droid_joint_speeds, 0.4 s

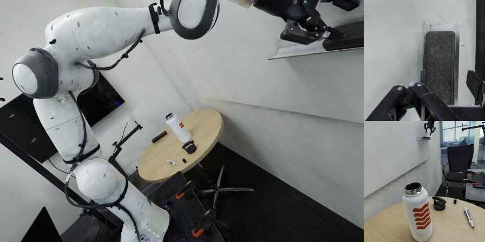R joints 19 15 -51 -104 15 149 -124, 653 -361 449, 48 -33 -81, -87 -2 -50, 57. Camera 261 -606 593, 13 92 -36, 77 -32 -55

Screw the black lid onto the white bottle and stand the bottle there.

[0.27, -0.59, -0.03, -0.35, -0.92, -0.11, 0.50, 0.40]
